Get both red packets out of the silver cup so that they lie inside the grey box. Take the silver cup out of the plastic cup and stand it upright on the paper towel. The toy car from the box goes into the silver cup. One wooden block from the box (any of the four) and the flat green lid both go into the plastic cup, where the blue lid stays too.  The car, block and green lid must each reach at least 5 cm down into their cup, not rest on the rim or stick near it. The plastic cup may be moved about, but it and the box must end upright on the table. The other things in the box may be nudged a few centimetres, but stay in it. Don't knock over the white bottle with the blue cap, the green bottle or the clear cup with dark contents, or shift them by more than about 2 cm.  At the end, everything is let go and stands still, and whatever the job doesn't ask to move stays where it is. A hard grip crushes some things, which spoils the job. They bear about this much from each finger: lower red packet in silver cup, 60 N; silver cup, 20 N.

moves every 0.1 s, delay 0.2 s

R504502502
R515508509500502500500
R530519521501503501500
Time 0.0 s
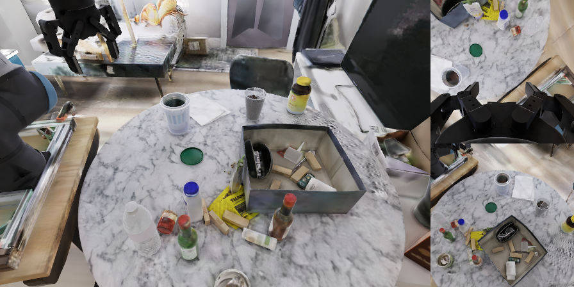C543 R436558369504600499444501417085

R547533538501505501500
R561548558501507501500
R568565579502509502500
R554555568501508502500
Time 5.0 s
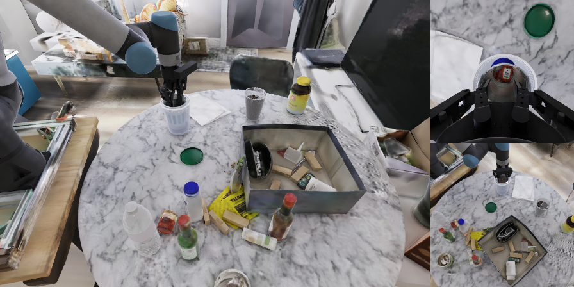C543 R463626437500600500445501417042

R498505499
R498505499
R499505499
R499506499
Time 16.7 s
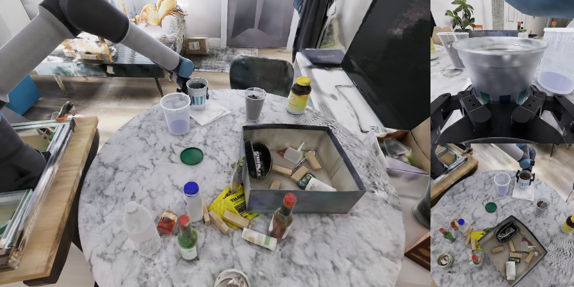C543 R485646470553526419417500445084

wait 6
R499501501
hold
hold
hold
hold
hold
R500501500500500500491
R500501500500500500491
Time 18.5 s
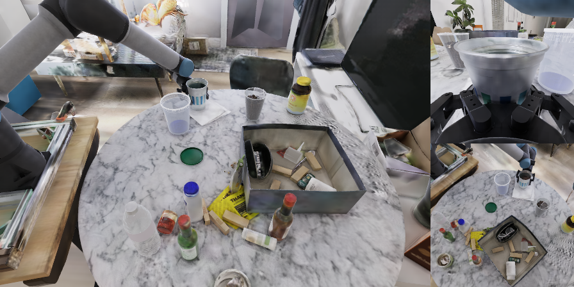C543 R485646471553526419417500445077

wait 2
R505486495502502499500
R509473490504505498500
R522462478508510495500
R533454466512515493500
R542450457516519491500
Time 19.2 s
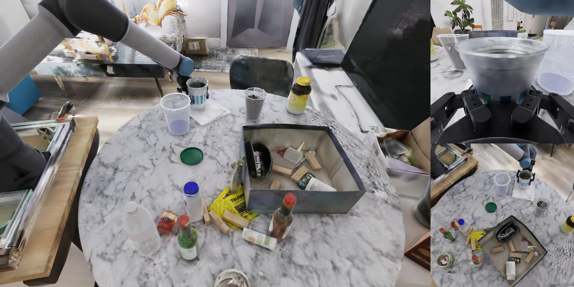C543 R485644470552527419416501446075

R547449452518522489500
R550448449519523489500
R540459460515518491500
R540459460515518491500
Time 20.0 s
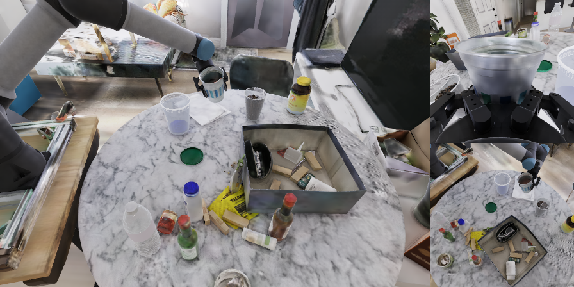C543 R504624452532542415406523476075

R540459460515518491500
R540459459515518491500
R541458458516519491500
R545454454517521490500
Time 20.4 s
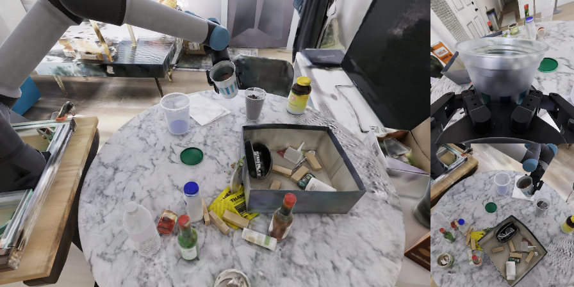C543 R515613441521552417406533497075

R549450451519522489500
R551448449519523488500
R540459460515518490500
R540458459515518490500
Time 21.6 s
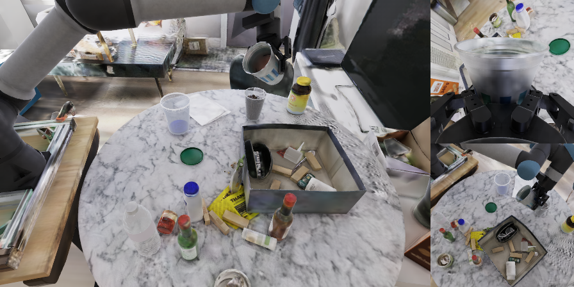C543 R543587415502578437424542550075

R501500497
R501501498
hold
hold
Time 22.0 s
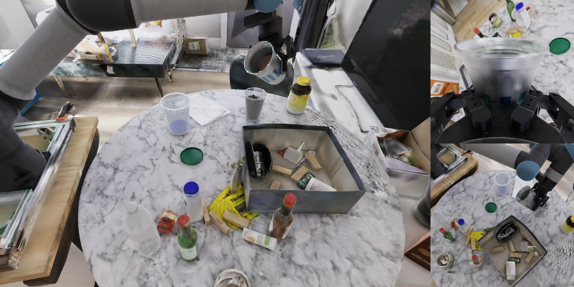C543 R544586414501578438425542551075

hold
R502505498501502498500
R510517492505508495500
R522535482512517489500
R536555471520526483500
R550572460527535478500
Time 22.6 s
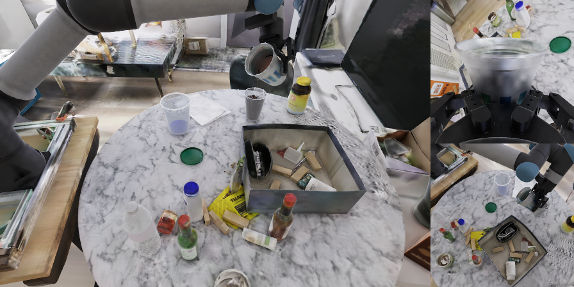C543 R545588413501579439427542553075

R561583450533542474500
R569587442536546471500
R572584436538548470500
R570576434538546471500
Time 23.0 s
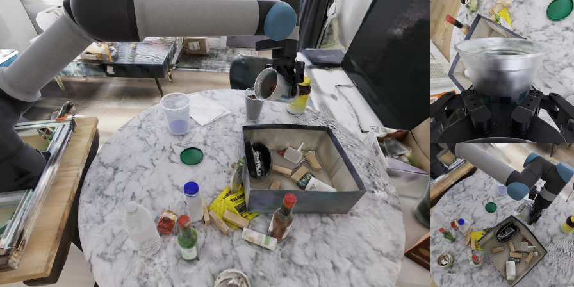C543 R556603405501590457451539578075

R563564436535542474500
R552550443530535478500
R538536456523526484500
R524523470515517489500
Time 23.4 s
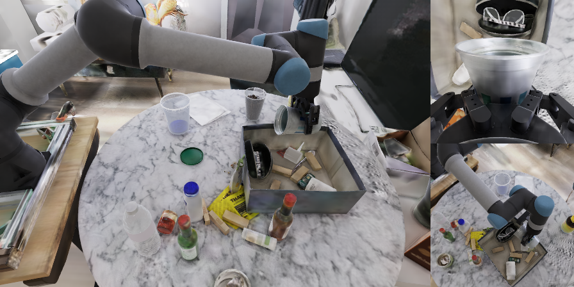C543 R573622390513598484493517598075

R513513483509509494500
R506508491505505497500
R502504496502502499500
R500503499
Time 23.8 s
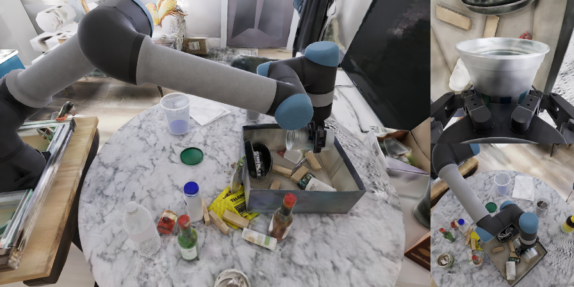C543 R581628381522598496510501599075

R499502500
R499502500
hold
hold
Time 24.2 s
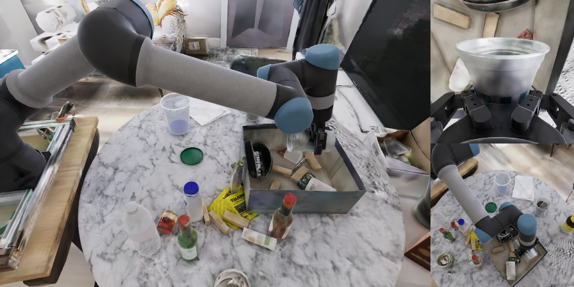C543 R581629381522597497512500599075

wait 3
R502502501500500496500
R505505501499500493500
R506507501499500490500
R506504501499500491500
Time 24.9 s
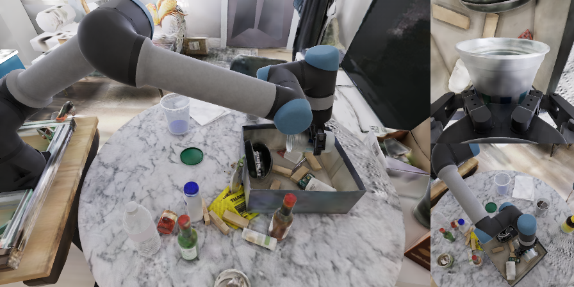C543 R581630381523597497512500599075

R507503501498500488500
R507501501498500487500
R506499501498499488500
R506497502498499486500
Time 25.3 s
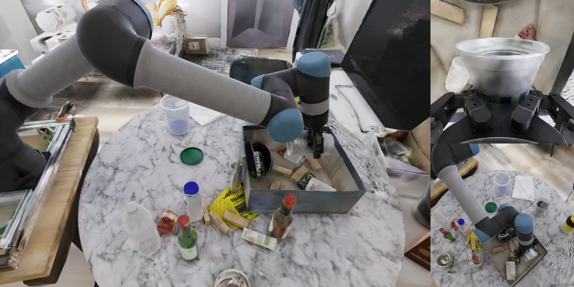C543 R582633380530595497512500599075

R505495503498499485500
R504492503498499483500
R503490503497500482500
R501487503497500482500
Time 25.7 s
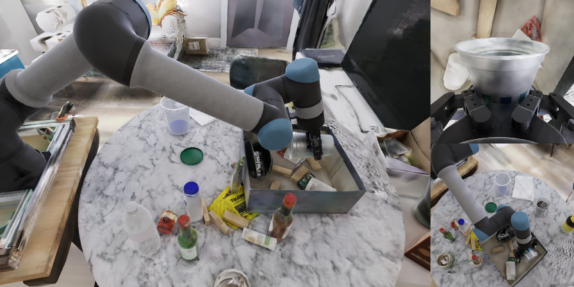C543 R584634380540592495512500599075

R500485503497500481500
R498484504497500481500
R497482504497500481500
R496482504497500481500
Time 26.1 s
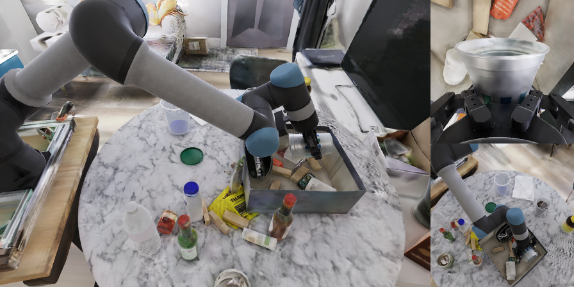C543 R584633380553585494512500599075

R495481504497499481500
R496484504498499486500
R498486503499499490500
R499489503499499494500
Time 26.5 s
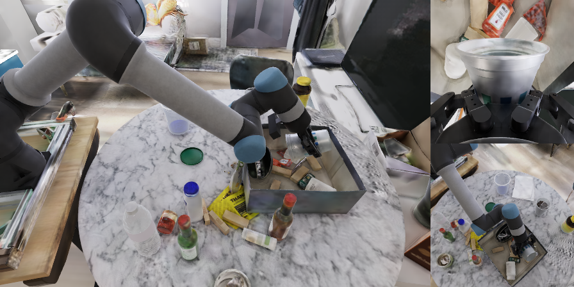C543 R583631380565576492512500599075

R500491503499500497500
R500492503
R501493503
R501493503
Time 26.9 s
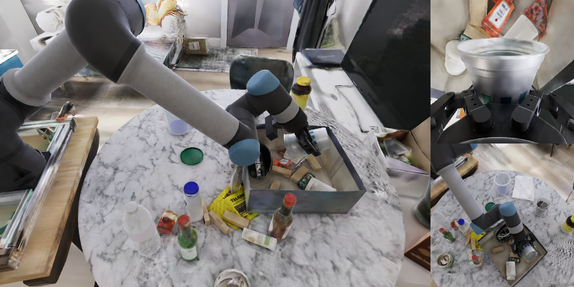C543 R582629381569572492512500599075

R501495502
R501497501
hold
hold
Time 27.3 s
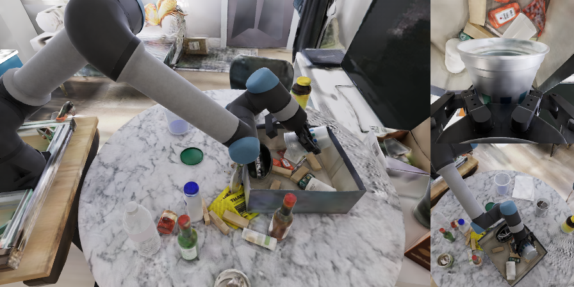C543 R582628381570571491512500599075

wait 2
R495486500502500508500
R490472501503500515500
R474460507498497520500
R461452513492494522500
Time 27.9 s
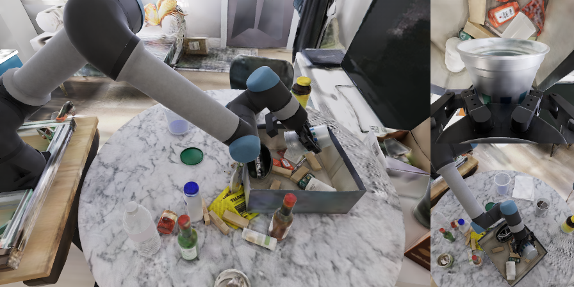C543 R582627382569572492512500599075

R447449520487491522500
R437448525484488522500
R431449528482487522500
R428449530481486521500
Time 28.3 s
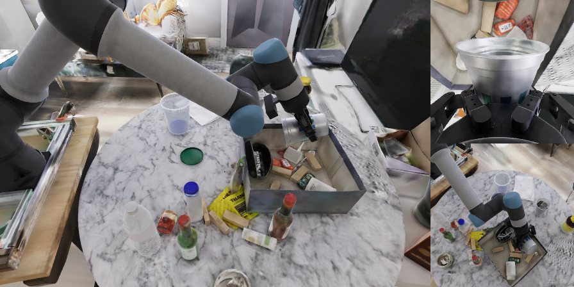C543 R575616384556582490507507599075

R444462523485489516500
R461475516490493511500
R477487509494496506500
R488495504497498504500
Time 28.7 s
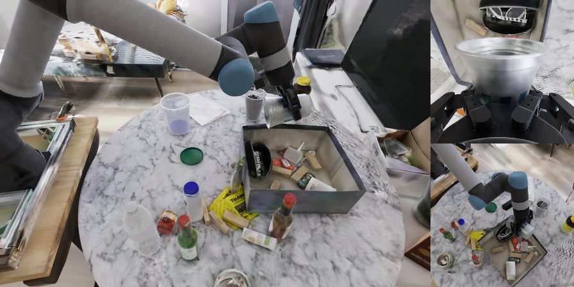C543 R558603391542589482493523597075

R494499502
R496501501
R498501500
hold
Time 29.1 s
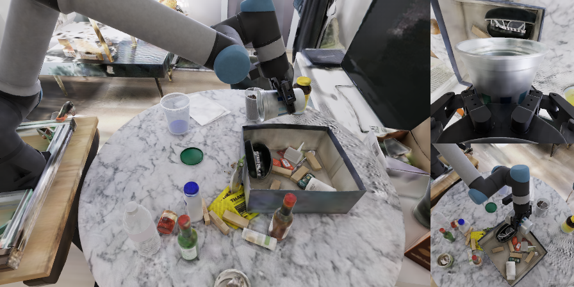C543 R555601392540590480491525596075

hold
R498506504498499501500
R489519518494495506500
R474538538486488514500
R456560561476479524500
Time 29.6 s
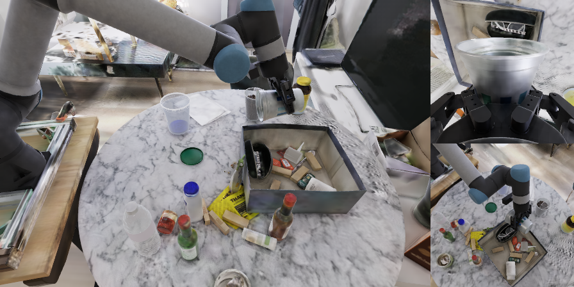C543 R554601392539590480490526596075

R436576582465470533500
R445563569470474528500
R431567579463467533500
R419566586456460537500
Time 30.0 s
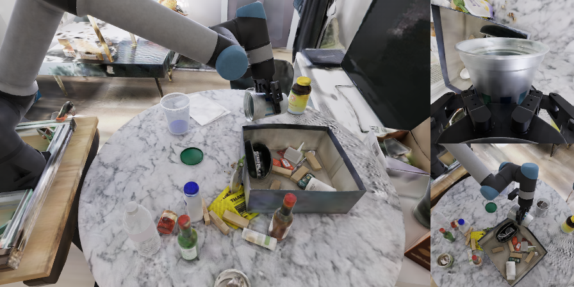C543 R545613405528591469471539588075

R433552570464466530500
R422552579456458534500
R416547586450451537500
R433536569459460529500
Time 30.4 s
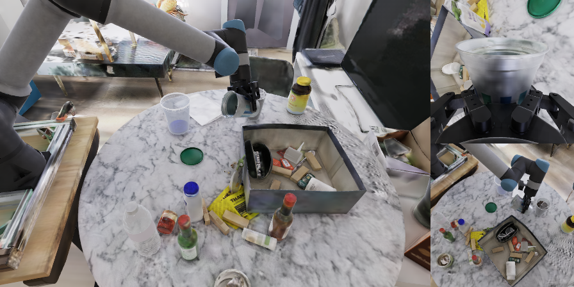C543 R527628423516583446437551559075

R427533578453454532500
R426530584450451532500
R424528591447448532500
R427526593448449530500
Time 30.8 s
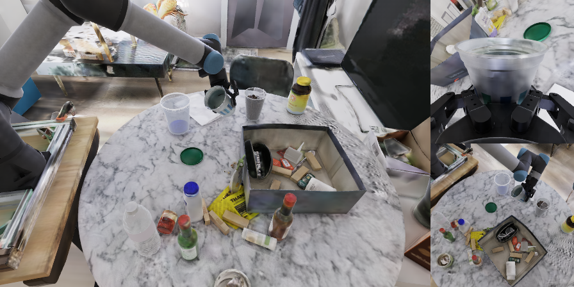C543 R509637441521563425411544512075

R436522584454455525500
R452518566464465519500
R468513544476477512500
R482510526486486507500
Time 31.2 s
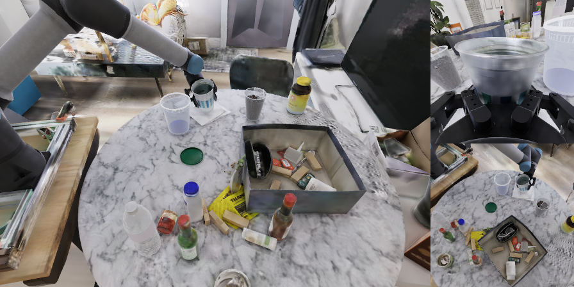C543 R491642462542536417409515460075

R491507514493493504500
R496505506497497502500
R498505503
R499504501
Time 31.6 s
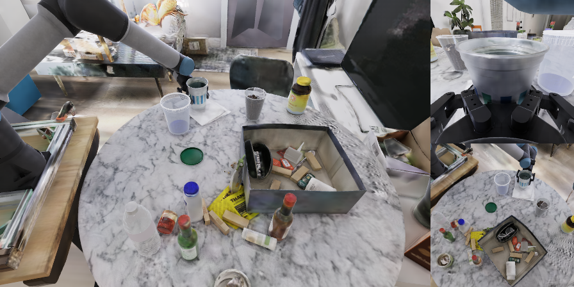C543 R485644470553526419416501446075

R500504501
R500503500
hold
hold
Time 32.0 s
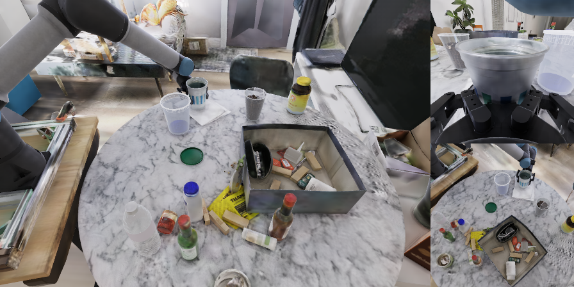C543 R485645471553526419417500445075

hold
hold
hold
R500499500500500500510
R500499500500500500510
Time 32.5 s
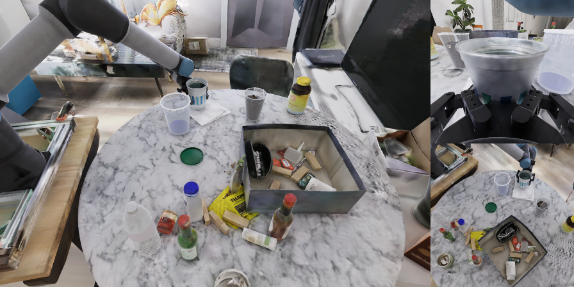C543 R485645471553526419417499445075

R500499500500500500510
R500498500500500500510
R490485515500500500505
R480472531
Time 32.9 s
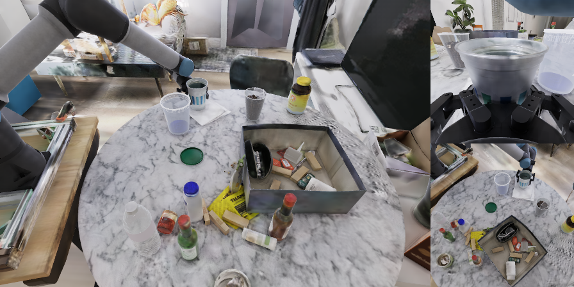C543 R485645471553526419417499445085

R474457541503500501500
R471445547505500502500
R475435541512500507500
R479428534518500510500
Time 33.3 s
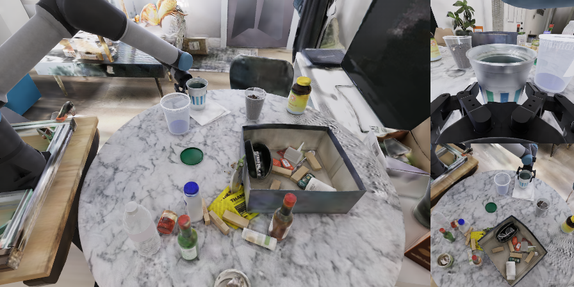C543 R480639477553527419416499445085

R486426522522500513460
R491427513525501514460
R497434502523506507460
R502440493520513499490
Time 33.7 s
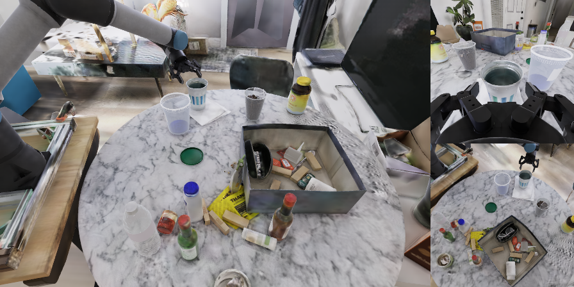C543 R476625484550540423416500446085

R507447485517518493463
R510452479515523488477
R512456474514525486490
R513458472514526485495
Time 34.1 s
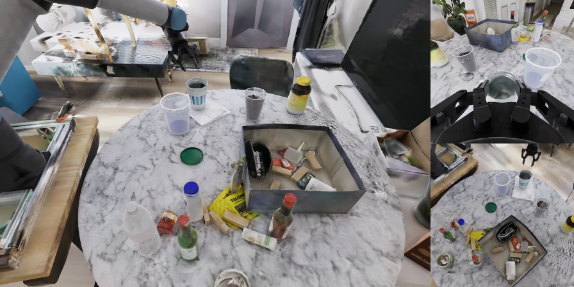C543 R475610484542554427412507453047

R514459470513527485500
R514459470513527485500
R515460469513527485500
R515460469513527485500
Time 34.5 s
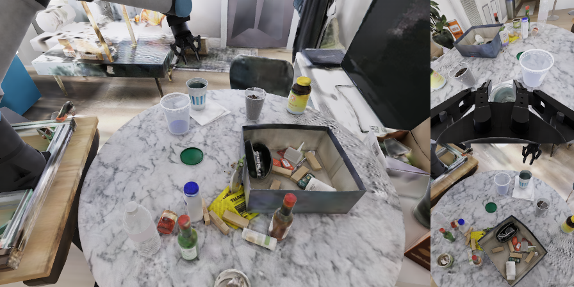C543 R478601477533558426406522475040

R515460469513527484500
R515460470513527484500
R515460470513527484500
R515460470513527484500
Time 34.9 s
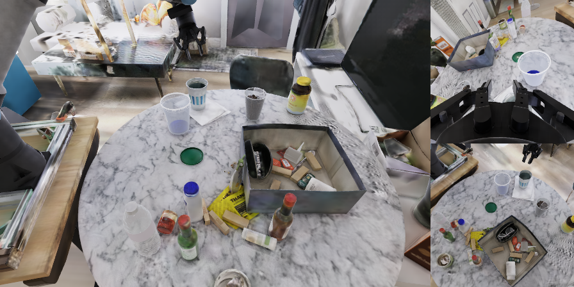C543 R482591469523564426407536502040

R515460470513527485500
R515461469513527485500
R515461469513527485500
R515461469513527484500
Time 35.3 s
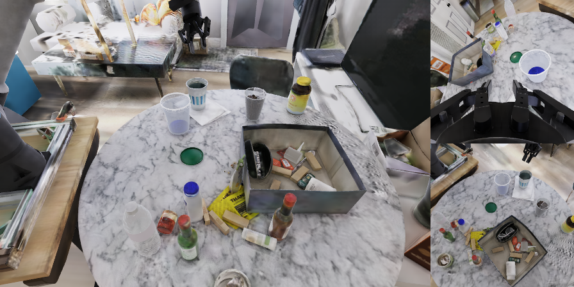C543 R485583463516568429414545524040

R515460470513527484500
R515460470513527484500
R511469477510521488500
R508478484507514492500
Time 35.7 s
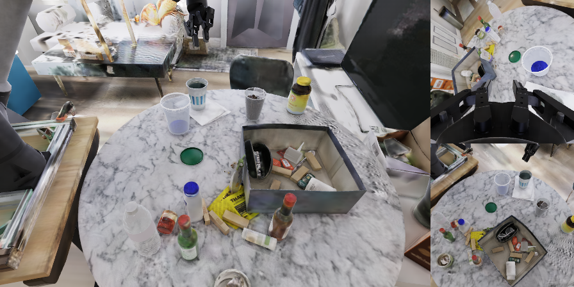C543 R489574456510574434428551547040

R505486490504508495500
R503492494502504498500
R502494496
R501496498
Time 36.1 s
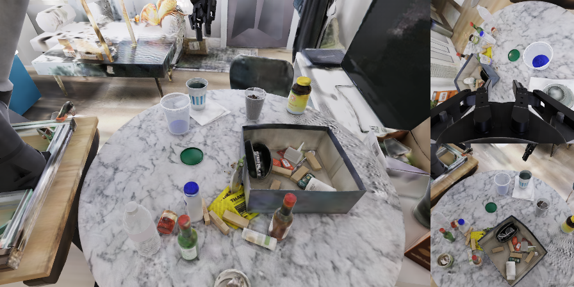C543 R491569452506578438440553560040

R501497498
R500498499
hold
hold
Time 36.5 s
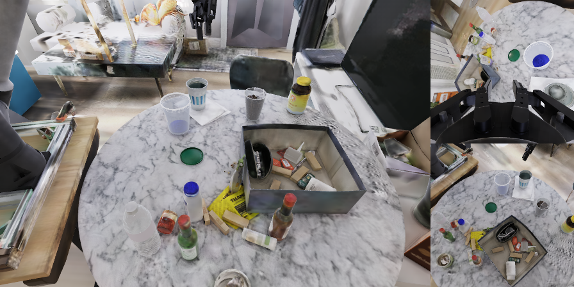C543 R491568452506578438441553561040

hold
R501502500501501499500
R505506496502504498500
R511513491503509496500
R519521483505516493500
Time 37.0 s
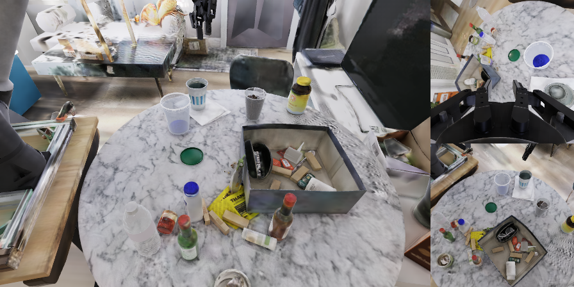C543 R492568451506579439441553561040

R527529475506523490500
R535539467508530487500
R542547459509536485500
R547555451510542483500
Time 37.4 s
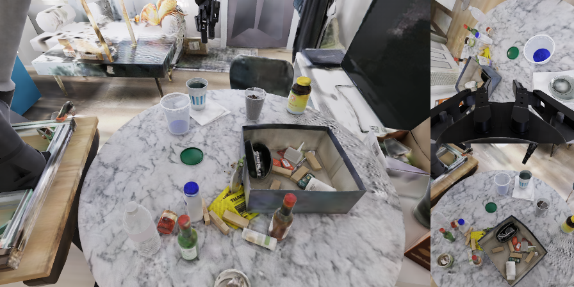C543 R497572447503581442454553571040

R551561443511548482500
R554566435511553480500
R556570428511557480500
R557572421511560479500
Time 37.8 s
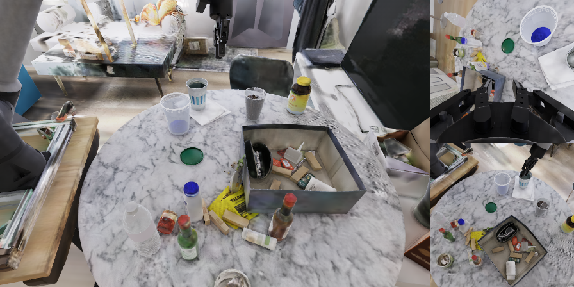C543 R507582437497586449485550585040

R556574415511563479500
R554574410511565479500
R551574406511566480500
R537557427508551485500
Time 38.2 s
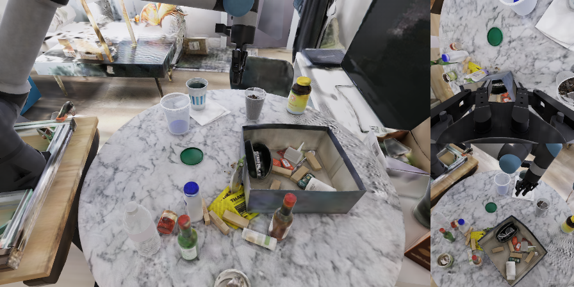C543 R521597419491592461537540584040

R534556425508551486500
R531555422508552487500
R530558415508556486500
R528559409509558486500
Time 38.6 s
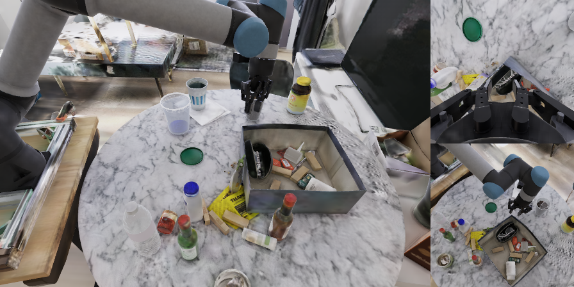C543 R533613398489596475580523555040

R525558408509558487500
R521555410509556488500
R517551415509553489500
R512546422508548491500
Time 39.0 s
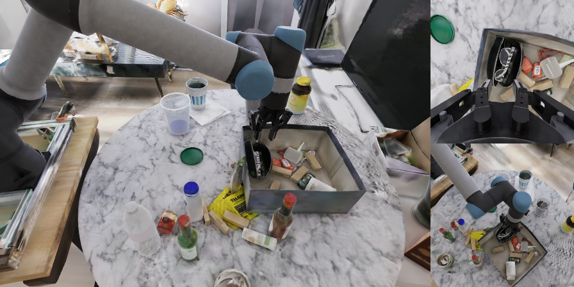C543 R541625376492599488599509512040

R508541431507542492500
R505535441506536494500
R503529453505528495500
R501523466504521497500
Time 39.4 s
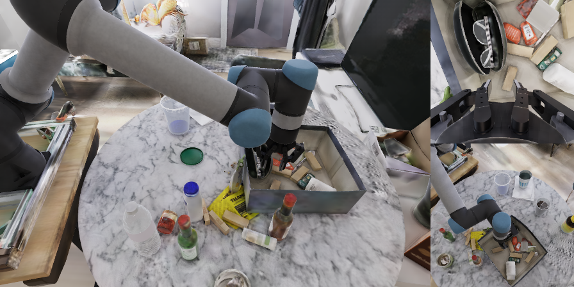C543 R544633360497600496597502477040

R500517479503513499500
R499513488502507500500
R498510495501504500500
R498508498
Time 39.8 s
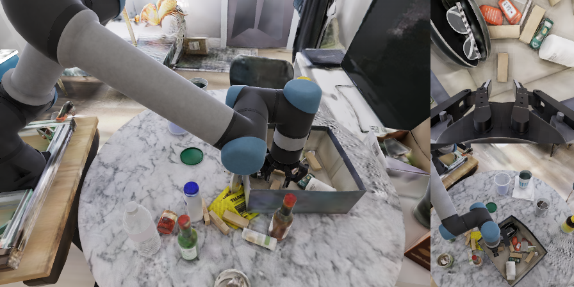C543 R546638350500600499591500459040

R498507500
R498507500
R498506500
R498505500
